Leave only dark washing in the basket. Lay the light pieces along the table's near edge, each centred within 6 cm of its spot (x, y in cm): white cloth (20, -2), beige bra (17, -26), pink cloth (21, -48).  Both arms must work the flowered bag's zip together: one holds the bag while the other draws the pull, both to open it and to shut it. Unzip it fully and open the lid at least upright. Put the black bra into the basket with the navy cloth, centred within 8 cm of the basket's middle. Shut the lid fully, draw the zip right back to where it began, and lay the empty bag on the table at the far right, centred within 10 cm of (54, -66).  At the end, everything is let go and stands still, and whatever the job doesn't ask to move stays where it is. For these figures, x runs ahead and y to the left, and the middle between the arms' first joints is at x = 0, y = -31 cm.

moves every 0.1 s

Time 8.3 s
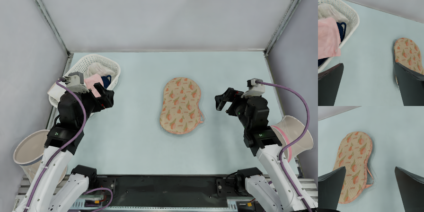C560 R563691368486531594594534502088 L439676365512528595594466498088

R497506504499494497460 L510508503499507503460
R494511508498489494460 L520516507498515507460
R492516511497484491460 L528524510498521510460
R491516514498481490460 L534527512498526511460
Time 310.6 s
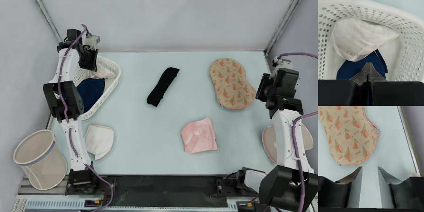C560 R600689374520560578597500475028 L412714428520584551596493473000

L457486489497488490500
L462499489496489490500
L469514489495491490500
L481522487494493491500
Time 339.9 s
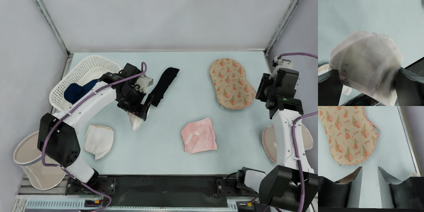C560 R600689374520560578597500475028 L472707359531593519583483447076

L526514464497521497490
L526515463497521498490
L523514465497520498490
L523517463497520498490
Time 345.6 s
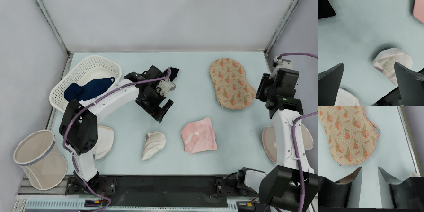C560 R600689374520560578597500475028 L489715365530594516569490428087

L504496559511483503500
L504497560511483502500
L503497559510484502500
L503499560510485501500
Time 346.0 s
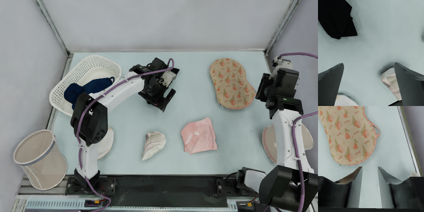C560 R600689374520560578597500475028 L491717379526594524577495436087

L503500560510486500500
L502502557509487500500
L502504558508488500500
L503504558508488499500
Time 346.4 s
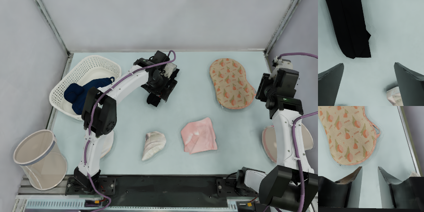C560 R600689374520560578597500475028 L493720393524592530582498442087

L502504554507489499500
L498502539505491500500
L496501532505492501500
L496499528504492501500
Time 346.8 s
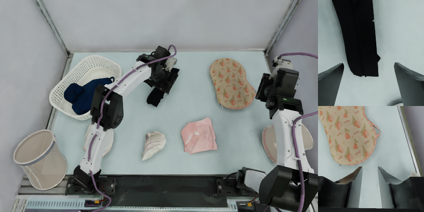C560 R600689374520560578597500475028 L495723403524591534584498446087

L497498529505492500500
L496498528504492500500
L493500523503493501500
L493499521503493501500
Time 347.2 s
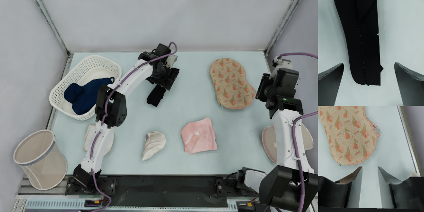C560 R600689374520560578597500475028 L496725409524590535585498448087

L493498519504493501500
L493497518504493501500
L493497519504493501500
L494496520504494501500
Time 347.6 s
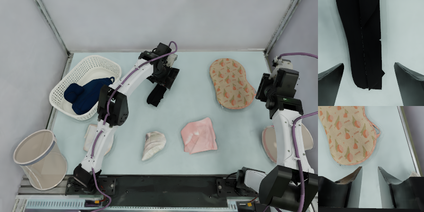C560 R600689374520560578597500475028 L497726412524590536586498449087

L493496517503494501500
L491496513503494501500
L491496509503494501500
L491495509503494501500
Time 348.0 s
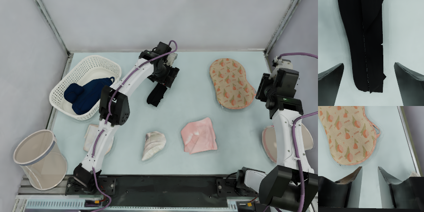C560 R600689374520560578597500475028 L497726413523590537586498449087

L491495509503495501500
L492492510504495501500
L493492510504495501500
L496492508503496500500
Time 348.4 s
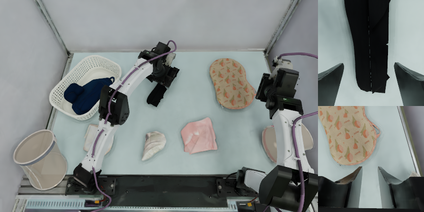C560 R600689374520560578597500475028 L495727414520590538588500452087

L499493506503498499500
L502493504
L502496502
L502496501
L502497501
L502497501
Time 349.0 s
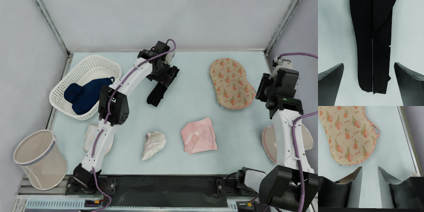C560 R600689374520560578597500475028 L494726415520590540589501454087

L502497501
L501497500
L501498499
L501497499
L501498499
L501498499
L500498499
L500498499
L500498499
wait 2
L504507500499500501500
L508515501
L509516501
